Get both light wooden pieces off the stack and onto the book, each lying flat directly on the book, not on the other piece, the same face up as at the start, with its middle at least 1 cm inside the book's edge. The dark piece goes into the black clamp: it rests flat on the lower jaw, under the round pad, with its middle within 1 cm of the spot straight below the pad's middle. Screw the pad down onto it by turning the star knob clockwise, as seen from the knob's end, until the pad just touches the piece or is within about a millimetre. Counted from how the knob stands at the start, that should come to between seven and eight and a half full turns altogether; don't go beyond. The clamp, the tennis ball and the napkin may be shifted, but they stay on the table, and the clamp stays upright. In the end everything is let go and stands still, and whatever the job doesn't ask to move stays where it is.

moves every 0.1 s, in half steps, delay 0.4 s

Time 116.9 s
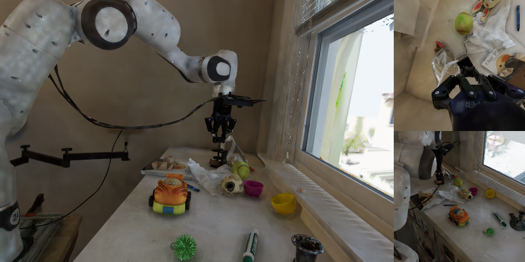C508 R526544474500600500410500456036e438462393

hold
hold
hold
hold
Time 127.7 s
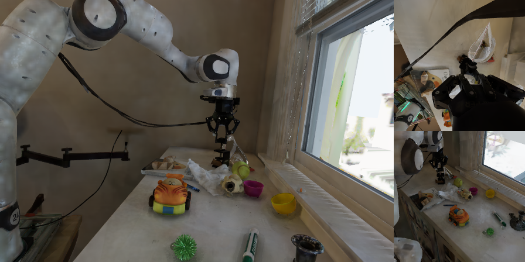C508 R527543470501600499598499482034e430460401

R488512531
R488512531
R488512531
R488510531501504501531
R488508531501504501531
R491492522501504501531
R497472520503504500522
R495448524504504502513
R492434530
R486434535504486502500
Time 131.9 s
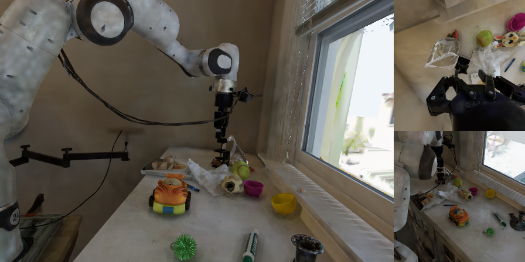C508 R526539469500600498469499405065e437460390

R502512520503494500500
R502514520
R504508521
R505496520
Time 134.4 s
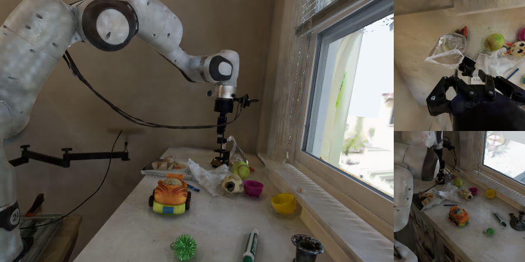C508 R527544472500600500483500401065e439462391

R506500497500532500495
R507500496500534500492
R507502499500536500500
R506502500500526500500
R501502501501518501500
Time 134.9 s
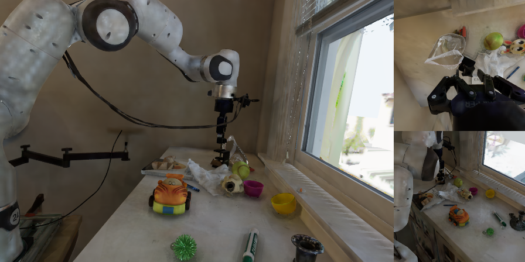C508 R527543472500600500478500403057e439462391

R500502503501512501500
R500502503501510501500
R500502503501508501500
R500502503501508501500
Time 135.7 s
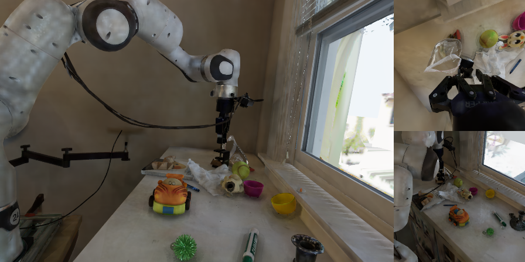C508 R528543471501600499464499407051e439463391

hold
hold
hold
R500500500500500500493
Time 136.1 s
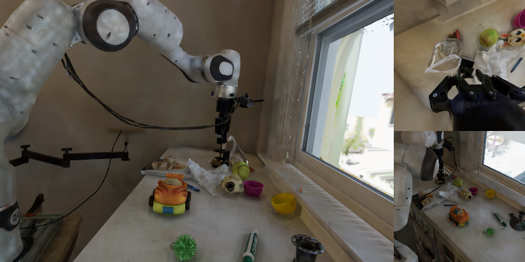C508 R528544471500600499461500408051e439463392

R500500503500500500493
R500500503500500500484
R501500501500500500489
R501500501500500500492
hold
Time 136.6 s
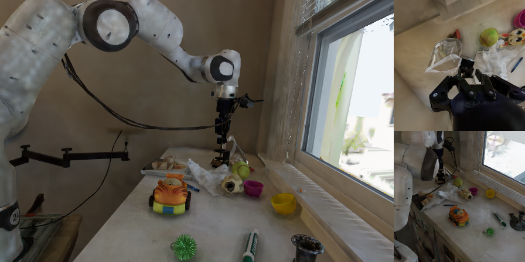C508 R528544471500600500461500408046e439463392

hold
hold
hold
hold
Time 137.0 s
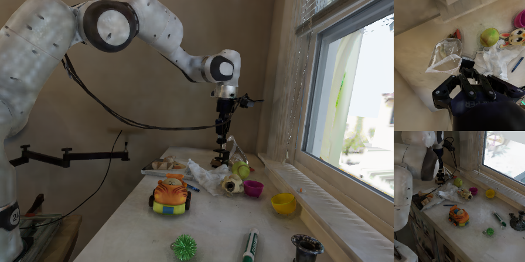C508 R528544472500600500461500408032e439463392

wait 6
R500502500500512500468
R500504500500524500468
R500506500500536500469
R500508500500546500469
R499508499500578500469
R499508499501606499490
R499508499501628499490
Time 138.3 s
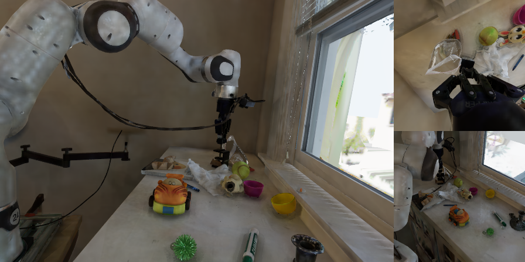C508 R528544472500600500455500411031e439463392

R497508497501638499490
R499508496501642499490
R499508496501644499490
R497508494501644499490
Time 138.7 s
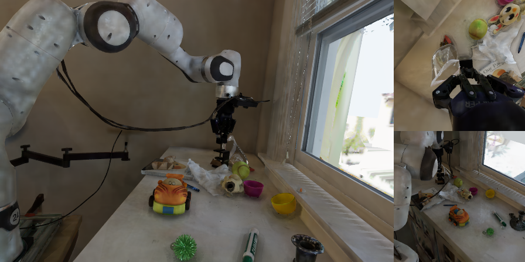C508 R528544472500600499423499436031e439463393

R497508494500644497490
R497508494500644497490
R497508494500644497490
R497508494501644499490
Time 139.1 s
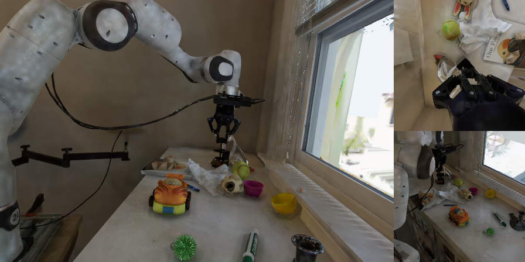C508 R528544472499600499400499502031e437463395

R497508494501646499490
R497508494501646499490
R497508494500646497490
R494508494500644497490
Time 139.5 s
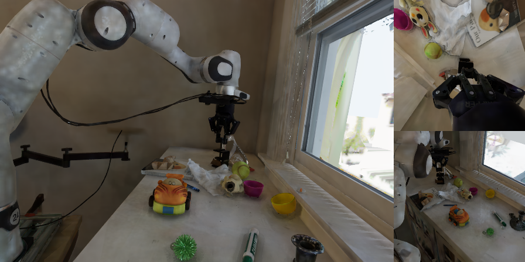C508 R528544472499600499428500569031e436463398

R494508494500644497490
R494510494501644499490
R493510493501646499490
R493510493500646500490
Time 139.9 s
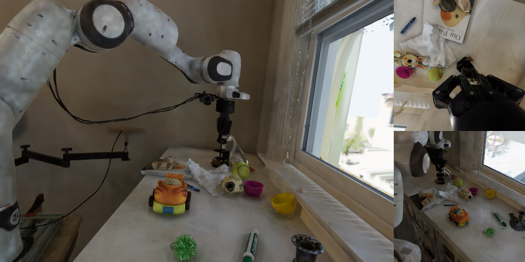C508 R528544472499600499494500600031e434463399

R492510491500646500490
R492510491501644501490
R490510490501644501490
R489510491501622501490
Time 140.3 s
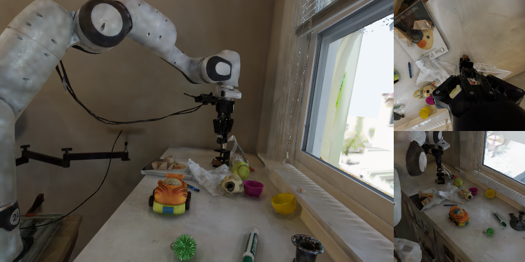C508 R529544473500600500563500578031e433463401

R489510491500600503490
R489510491500564503490
R490510490500536503490
R490510490500516503490
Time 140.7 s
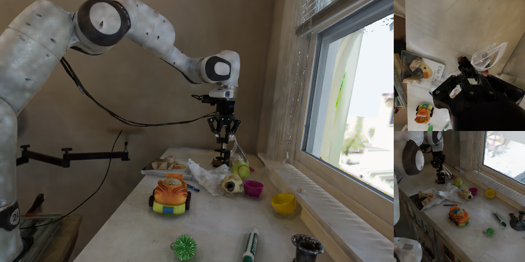C508 R529544473501600500599499516031e431463403

R490510490500508503490
R490510490
R490510490
R490510490
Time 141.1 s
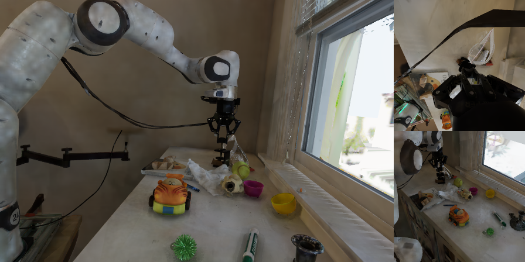C508 R529544473501600500599499483031e431463404

R490510490
R489510491
R490508493
R489508494
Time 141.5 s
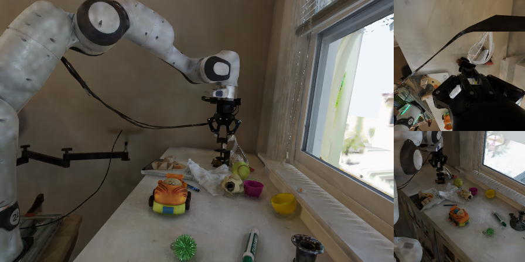C508 R529544473501600500598499480031e431462404

R492508497
R493508498
R497508500
R499508501
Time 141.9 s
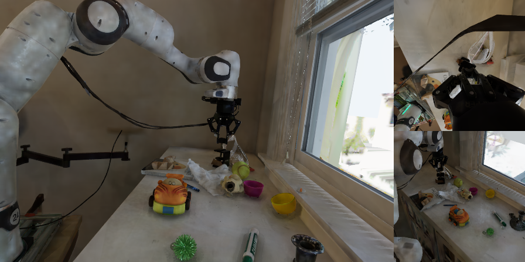C508 R528544472501600500598499480031e430462404

R499508501
R499508501
R500508503
R500508503
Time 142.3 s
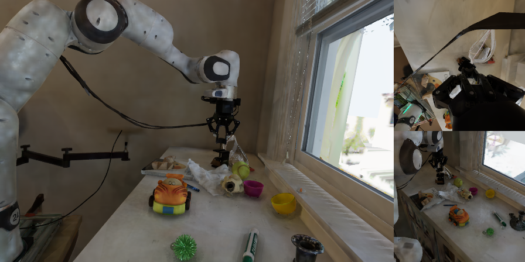C508 R528544472500600500598500480031e430462403

R500508503
R500508503
R500508503
R500508503
R500506503500498500534
R500504503500498500534
R500488503500498500534
R507462504501498499525
R513436507503500497515
R515422507503500497506
R515424507503484497500
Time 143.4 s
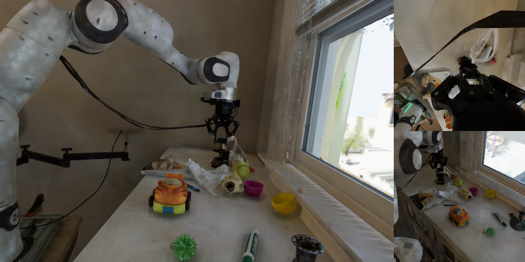C508 R526546471499600499598501480045e430461403

R518434508504468496500
R520450506503426497500
R518462505503392497500
R520466503503370497500
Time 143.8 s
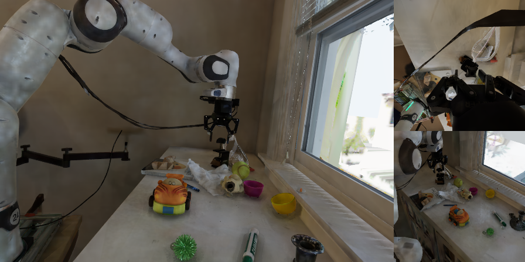C508 R525543471498600499598502480065e429461403

R523468501502360496500
R524466499503354494500
R525466501502352493500
R527464499502352493500
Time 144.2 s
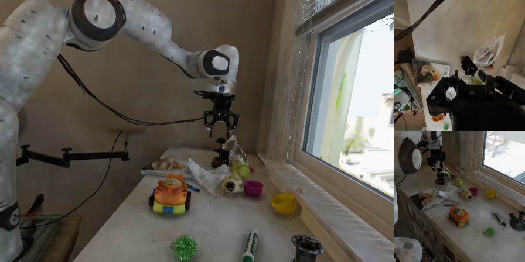C508 R525540472497600500599503514065e429460402

R528466501502352493500
R530466499504352493500
R531466501504352493500
R534466498504352493500
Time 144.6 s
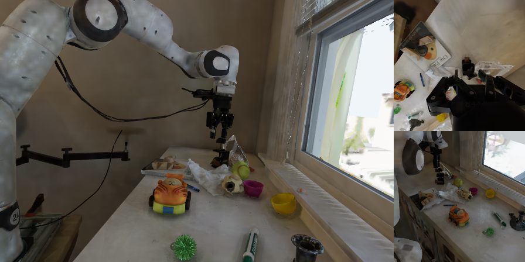C508 R524540472496600500565503576065e430460400

R534466498504352493500
R535466499504352493500
R535468499506352492500
R537468498506352492500
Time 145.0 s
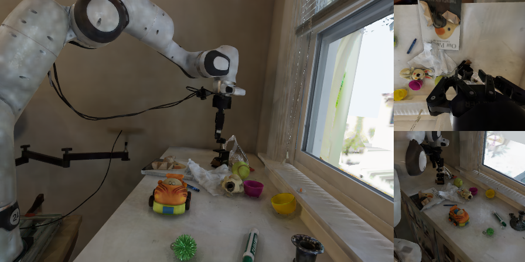C508 R523540472496600499498501600065e432460399

R538470497503354492500
R538472497503354492500
R538474497504354493500
R538474497504354493500
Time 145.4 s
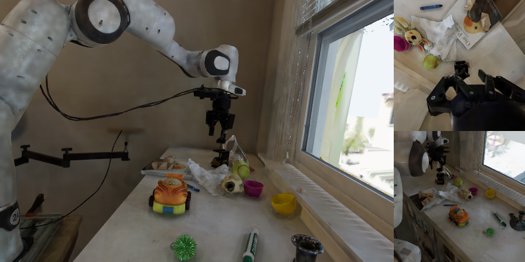C508 R523539472496600499431498572065e433460397

R538476494504354493500
R538476494503354494500
R538476494503354494500
R537474492503354494500
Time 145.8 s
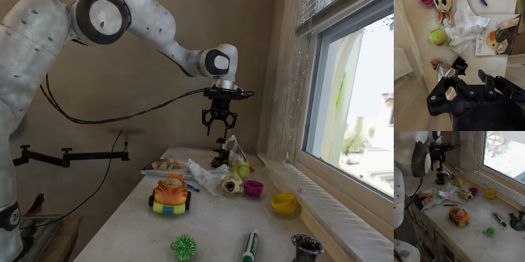C508 R523539473497600499400497507065e434460395

R538474494504354496500
R540480493504380496500
R540488493503406494500
R541496494503438494500
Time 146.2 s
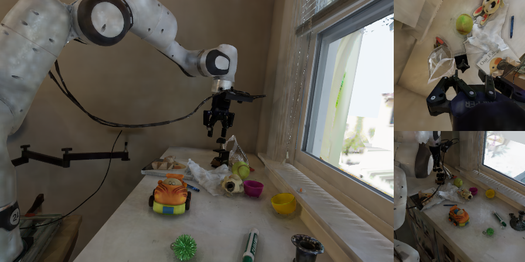C508 R523539473498600499421497438065e435460394

R540502493503460494500
R540502493504476493500
R541500494504484493500
R543496495506490492500
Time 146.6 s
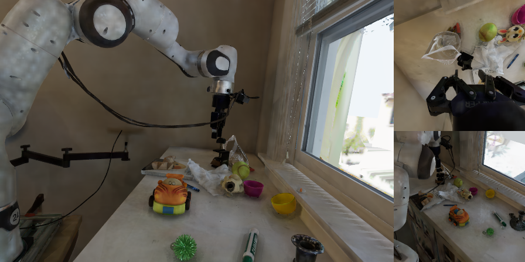C508 R523540473497600498469498405065e437461393

R544494497506494492500
R544494497506496492500
R544490497504496490500
R544486497504496490500
